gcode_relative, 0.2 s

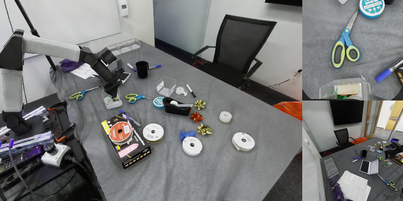R 457 -66 90, 42 -18 -89, -40 -91 -1, 59. Camera 273 -728 608, 40 62 -67, 81 -58 -5

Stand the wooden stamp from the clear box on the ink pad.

G91 G1 X0.0 Y0.4 Z0.6 A0.0 B-0.2 C-0.3 S59.2
